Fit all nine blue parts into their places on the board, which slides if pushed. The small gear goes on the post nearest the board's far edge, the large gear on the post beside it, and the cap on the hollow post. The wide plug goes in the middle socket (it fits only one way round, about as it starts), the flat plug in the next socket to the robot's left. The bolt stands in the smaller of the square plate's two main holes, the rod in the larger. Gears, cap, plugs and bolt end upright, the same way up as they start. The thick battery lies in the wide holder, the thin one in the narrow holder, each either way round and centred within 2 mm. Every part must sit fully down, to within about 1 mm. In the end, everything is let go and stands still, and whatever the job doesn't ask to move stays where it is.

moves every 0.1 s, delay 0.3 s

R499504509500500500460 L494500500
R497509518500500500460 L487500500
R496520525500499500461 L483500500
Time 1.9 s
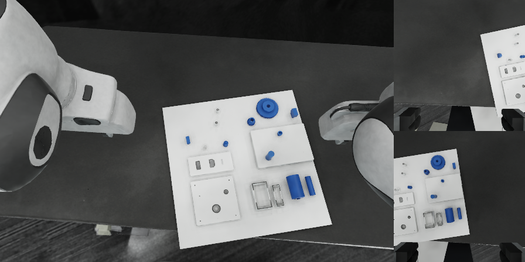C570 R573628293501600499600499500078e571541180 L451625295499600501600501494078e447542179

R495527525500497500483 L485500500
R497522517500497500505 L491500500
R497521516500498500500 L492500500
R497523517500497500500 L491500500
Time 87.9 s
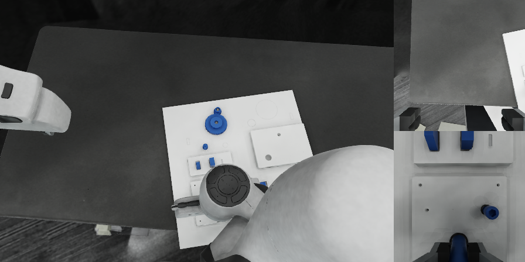C570 R512696272500600500599500516018e545545240 L426625296499600501600501494078e447541181

R501500501500500500518
R499500501500500500511
R498500499
hold
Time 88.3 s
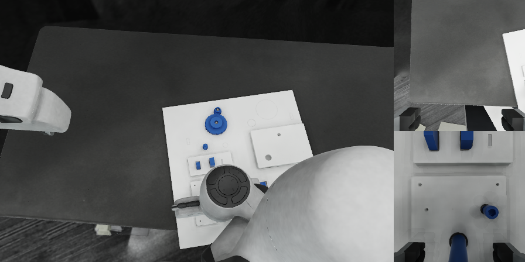C570 R513696272500600500599500516077e545545240 L426625296499600501600501494078e447541181

hold
hold
hold
R500491500
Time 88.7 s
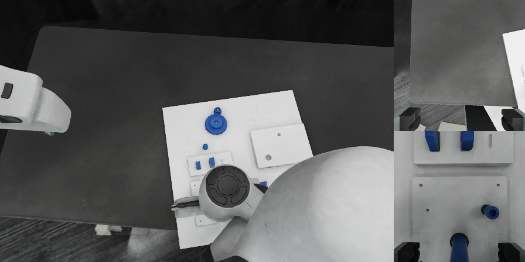C570 R512696272500600500599500516075e545545239 L426625296499600501600501494078e447541181

R500481500
R501468499
R502464498
R509462505
R517461514
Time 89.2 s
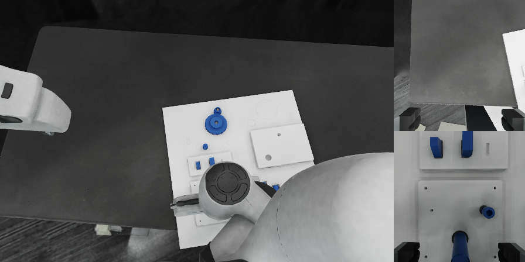C570 R512689272500600500599500516075e551542234 L426625296499600501600501494078e447541181

R523460519
R523460518
R522462517
R523463519
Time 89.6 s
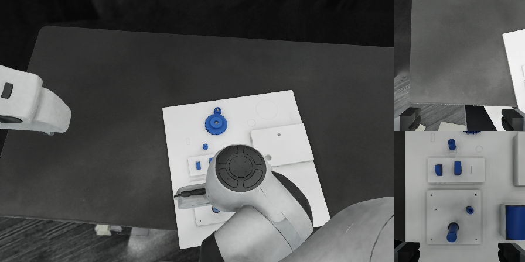C570 R518673277500600500599500515075e564536219 L426625296499600501600501494078e447541181

R518477516
R511490509
R505500503
R505499504
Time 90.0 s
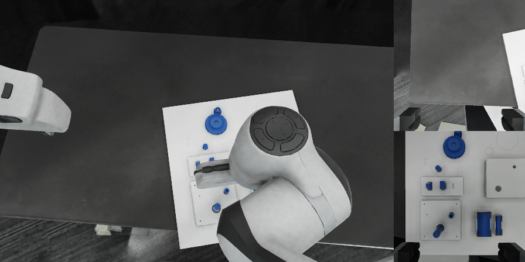C570 R526658284500600500599500515075e574535208 L426625296499600501600501494078e447541181

R506497506
R505496505
R505496505
R504497503
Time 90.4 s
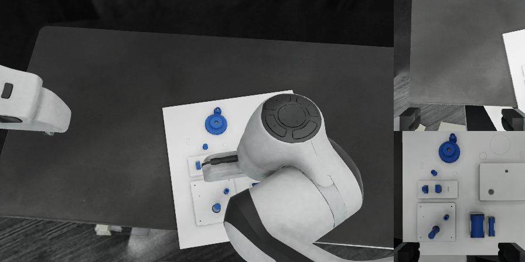C570 R528658286500600500599500516075e576535206 L426625296499600501600501494078e447541181

R503499501
hold
hold
hold
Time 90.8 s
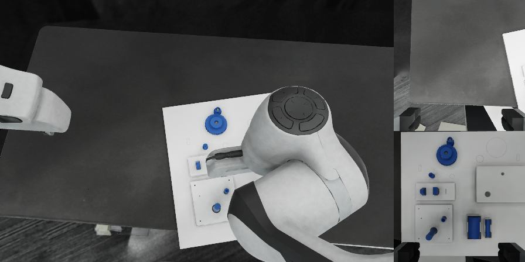C570 R530657287500600500599500516075e576535206 L426625296499600501600501494078e447541181

hold
hold
hold
hold
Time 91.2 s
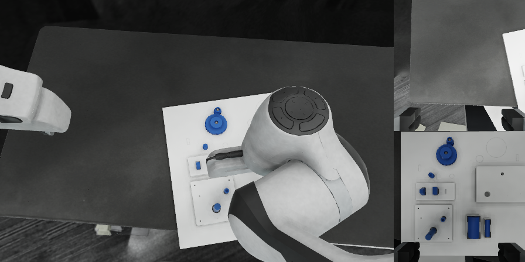C570 R530657287500600500599500516075e576535206 L426625296499600501600501494078e447541181

hold
hold
hold
hold
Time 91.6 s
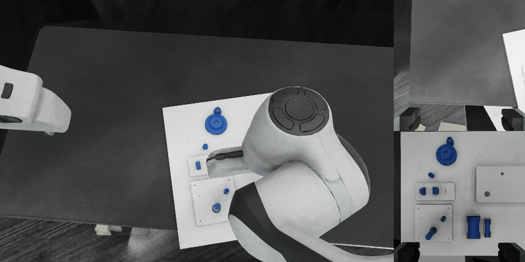C570 R530657287500600500599500516075e576535206 L426625296499600501600501494078e447541181

hold
hold
hold
hold
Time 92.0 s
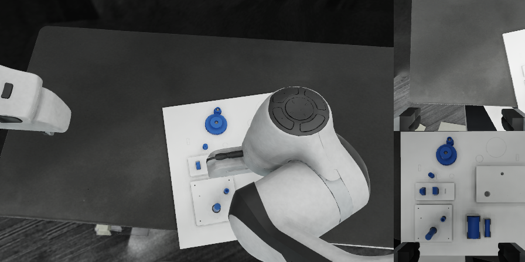C570 R530657287500600500599500516075e576535206 L426625296499600501600501494078e447541181

done
